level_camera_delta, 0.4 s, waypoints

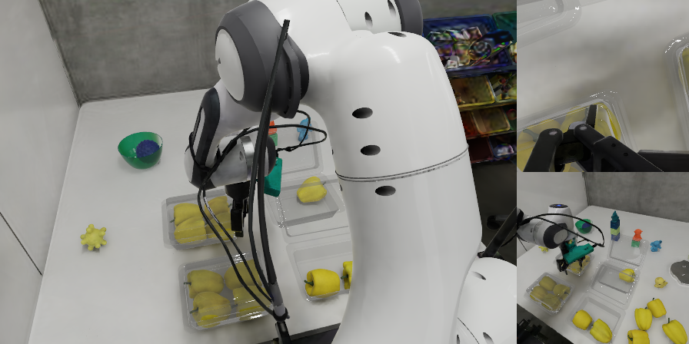R -43 751 647, 2 100 -10, -11 -9 -99, 87. Camera 860, 0 66 75, 100 0 0

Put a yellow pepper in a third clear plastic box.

R608482488502562498501
